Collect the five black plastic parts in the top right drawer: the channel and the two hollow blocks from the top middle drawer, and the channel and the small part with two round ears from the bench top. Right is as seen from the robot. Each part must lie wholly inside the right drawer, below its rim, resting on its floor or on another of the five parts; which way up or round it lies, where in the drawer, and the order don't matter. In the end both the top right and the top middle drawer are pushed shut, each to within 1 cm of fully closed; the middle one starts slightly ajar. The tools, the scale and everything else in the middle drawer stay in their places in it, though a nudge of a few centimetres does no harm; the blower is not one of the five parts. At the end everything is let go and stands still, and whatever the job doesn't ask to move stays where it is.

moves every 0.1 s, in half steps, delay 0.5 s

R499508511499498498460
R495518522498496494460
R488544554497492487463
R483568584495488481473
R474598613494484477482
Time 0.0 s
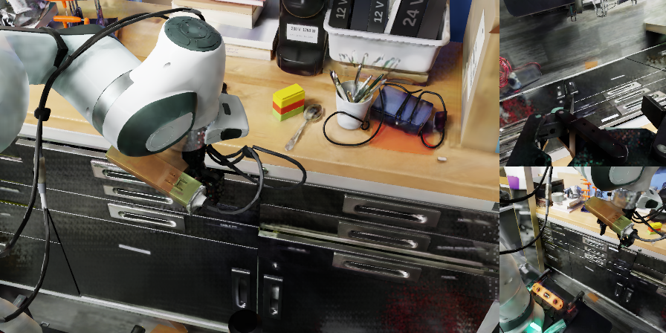C546 R467681408484598513415479549083e408571312

R469620629494482474492
R468632638498482473500
R471636641501482473500
R475630637508482475500
R477626636512482477500
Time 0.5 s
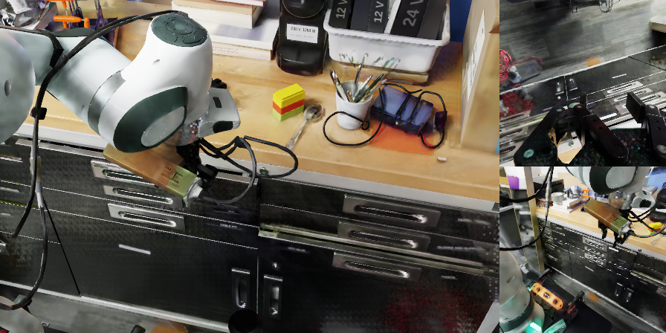C546 R465686415489599512412484544048e411570319

R481614622516484484500
R482602611518486488500
R487584594519490495500
R491568577519490498500
R499548558514492499500
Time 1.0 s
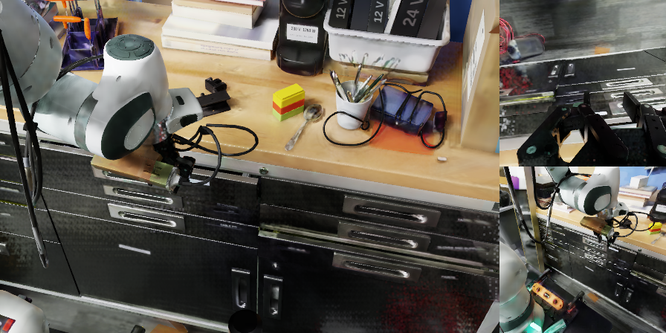C546 R456710442504599516405499532043e418572350

R506532542512494498500
R510516528509496498500
R510504518506498498500
R507498512
R506496511
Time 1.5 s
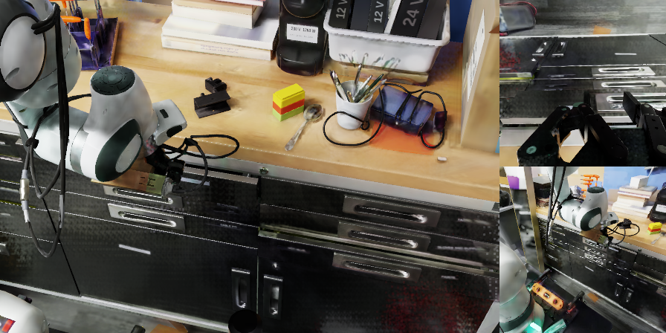C546 R450726457507596527403500525043e421580371

R506496508
R506496508
R505498506
R503500503
hold
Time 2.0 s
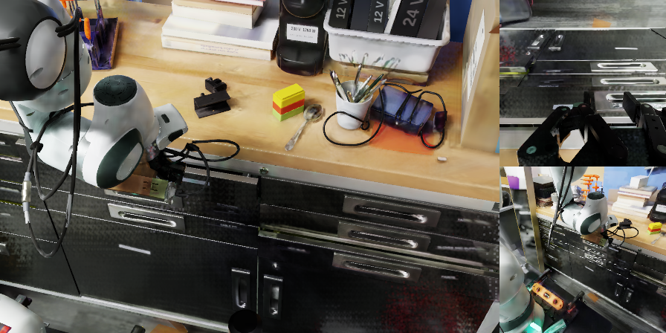C546 R451729459507595529403500524043e424582375

hold
hold
hold
hold
hold
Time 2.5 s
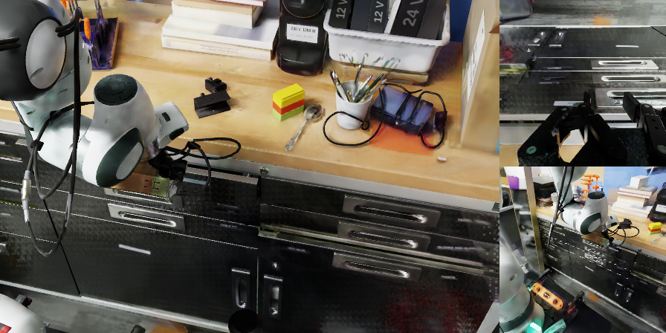C546 R452728460508595530403501524043e424582375

hold
R499512506
R502524512
R504544520
R504562527
